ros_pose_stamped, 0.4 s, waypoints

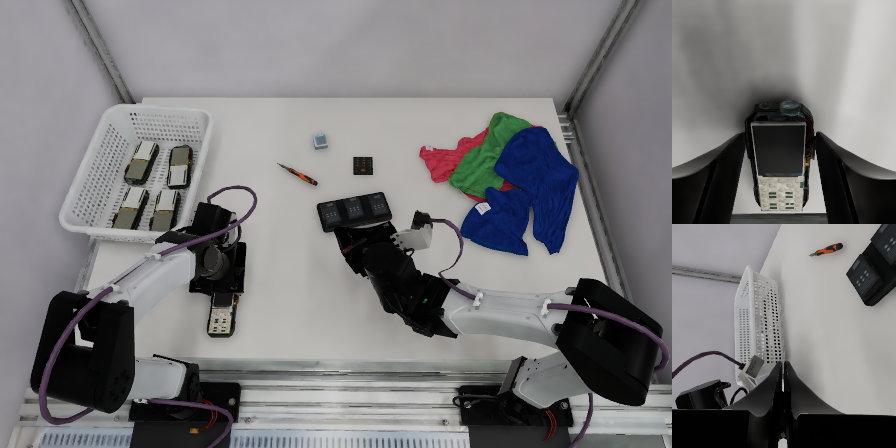R 277 13 172, 91 31 -26, -12 -40 -91, 0. L 223 259 25, 30 0 -95, 0 -100 0, 55. Camera -171 11 964, 50 2 -86, 1 -100 -1
right_pose: {position: {x: 0.2771, y: 0.0132, z: 0.1722}, orientation: {x: -0.717, y: 0.344, z: -0.434, w: 0.425}}
right_gripper: {position: 0.0000}
left_pose: {position: {x: 0.2232, y: 0.2594, z: 0.0247}, orientation: {x: -0.988, y: 0.001, z: -0.154, w: 0.000}}
left_gripper: {position: 0.0545}

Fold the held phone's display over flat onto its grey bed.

right_pose: {position: {x: 0.2771, y: 0.0132, z: 0.1722}, orientation: {x: -0.716, y: 0.344, z: -0.434, w: 0.425}}
left_pose: {position: {x: 0.2339, y: 0.2624, z: 0.0280}, orientation: {x: -0.987, y: 0.008, z: -0.161, w: 0.013}}
left_gripper: {position: 0.0743}
